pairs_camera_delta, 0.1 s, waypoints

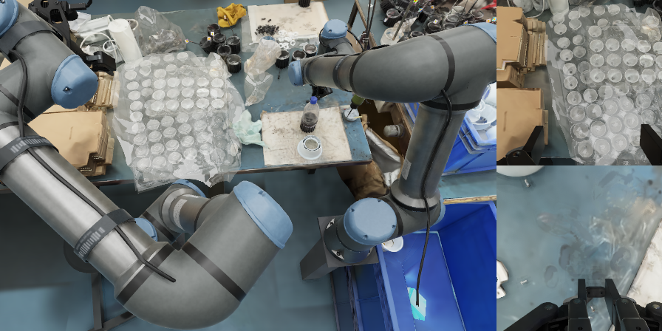R 276 -284 1186, 2 46 89, 46 78 -42, 20. L -383 -228 721, -3 -3 100, 100 -9 3, 88. Camera 961, -1 -46 -89

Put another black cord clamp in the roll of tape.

R: position x=-1 y=-4 z=-6 rotation rx=+0.0 ry=-0.1 rz=+0.1 grip=-1
